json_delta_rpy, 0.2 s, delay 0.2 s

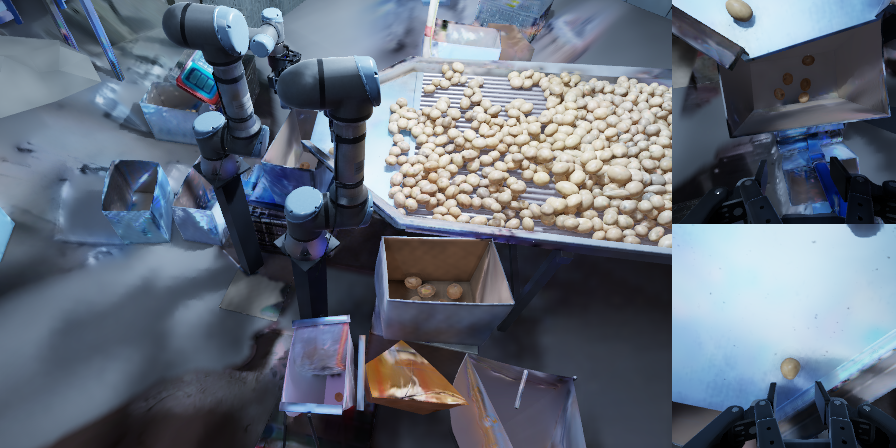R 385 18 72, 0 0 -100, -64 -77 0, 43. L 403 355 110, 0 0 -100, -93 -38 0, 67. Camera -490 -894 1203, 41 43 -80, 72 -70 0

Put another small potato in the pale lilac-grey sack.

{"right": {"position": {"x": -0.1, "y": -0.7, "z": -5.1}}, "left": {"grip": 0.75}}
